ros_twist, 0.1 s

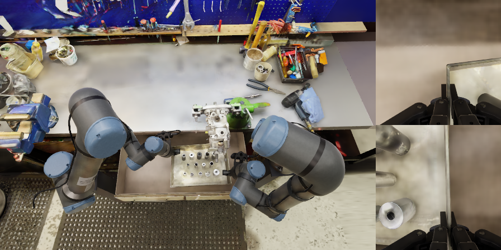R -26 -245 -108, 17 21 -96, -7 -97 -22, 4. L 115 59 -110, 15 -23 -96, -7 -97 22, 4. Camera -278 -10 1069, 44 -2 -90, -7 -100 -1

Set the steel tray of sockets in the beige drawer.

right_twist: {linear: {x: 0.001, y: -0.004, z: -0.042}, angular: {x: 0.00, y: 0.00, z: 0.00}}
right_gripper: {position: 0.000}
left_twist: {linear: {x: 0.002, y: 0.001, z: -0.039}, angular: {x: 0.00, y: 0.00, z: 0.00}}
left_gripper: {position: 0.000}
